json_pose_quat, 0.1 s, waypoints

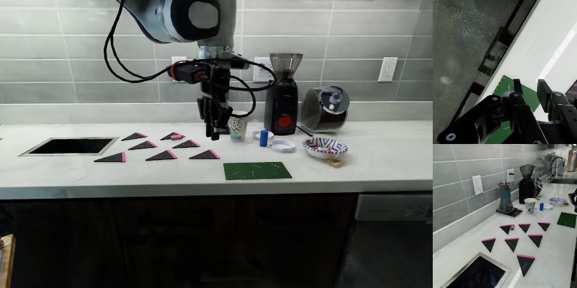R 592 61 141, -3 2 -100, 5 100 2, 24. Camera 261 -426 351, 53 76 -38, 82 -58 0
{"arm": {"position": [0.592, 0.061, 0.141], "rotation": [0.016, -0.027, -0.999, -0.011], "gripper": 0.024}}

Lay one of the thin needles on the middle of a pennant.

{"arm": {"position": [0.624, 0.052, 0.119], "rotation": [0.007, -0.018, -1.000, -0.003]}}
